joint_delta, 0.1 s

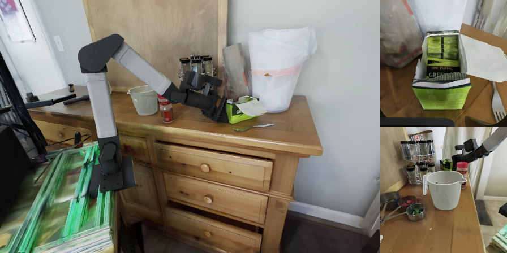R joints 5 95 47 22 1 0, 452 34 21, 90 6 -44, 6 -100 0, 63. Camera 119 -593 355, 26 85 -46, 94 -33 -8

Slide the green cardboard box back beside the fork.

R453457425653471489474
